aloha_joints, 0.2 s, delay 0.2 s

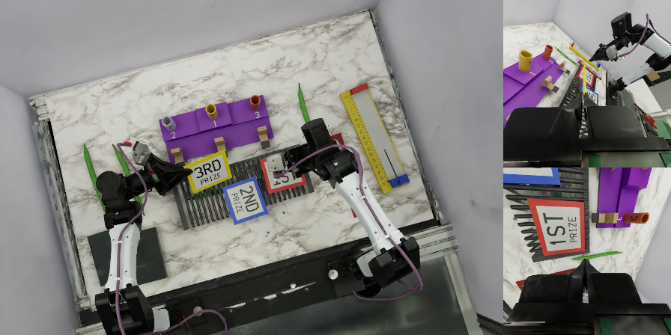R joints 12 95 81 -53 -20 -78, 371 -197 149, 28 41 -87, 95 0 30, 0. L joints -3 103 65 30 74 -31, 398 115 225, 22 -97 -6, -75 -20 63, 3. Camera 236 -21 1342, 11 -3 -99, -27 -96 0
[-0.059, 1.806, 1.140, 0.518, 1.287, -0.544, 0.03, 0.213, 1.665, 1.411, -0.923, -0.342, -1.369, 0.00]

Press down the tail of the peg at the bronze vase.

[-0.156, 2.013, 1.228, 1.138, 1.315, -0.500, 0.00, 0.213, 1.665, 1.411, -0.923, -0.342, -1.369, 0.00]
